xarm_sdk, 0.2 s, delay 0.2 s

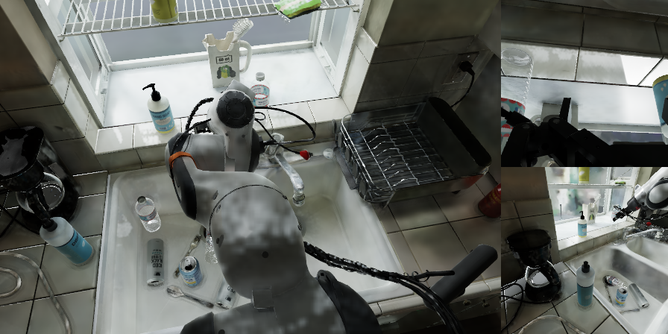R 712 43 226, 65 11 -75, -18 98 -1, 87. Camera 61 36 885, 59 -7 -80, -13 -99 -1
arm.set_servo_cartesian([712.4, 43.4, 225.6, -179.4, 41.1, -169.4])
arm.set_gripper_position(846)

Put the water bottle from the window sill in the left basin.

arm.set_servo_cartesian([732.9, -58.1, 314.1, -179.7, 40.3, -178.8])
arm.set_gripper_position(848)
